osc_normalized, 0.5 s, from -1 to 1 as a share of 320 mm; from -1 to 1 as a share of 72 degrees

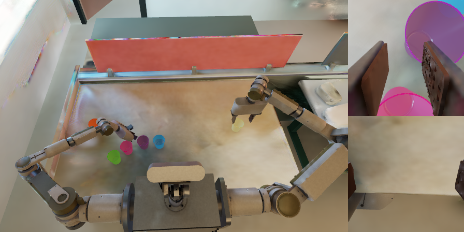R 423 -371 402, 0 -1 -100, 3 -100 1, 84. L 497 241 126, 16 -42 -89, -78 -61 15, 27. Camera -141 16 1335, 54 -3 -84, -4 -100 1

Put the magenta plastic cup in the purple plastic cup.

[0.000, 0.000, 0.000, 0.000, 0.000, 0.000, -1.00, -0.107, 0.241, 0.027, 0.112, 0.137, 0.318, 0.39]
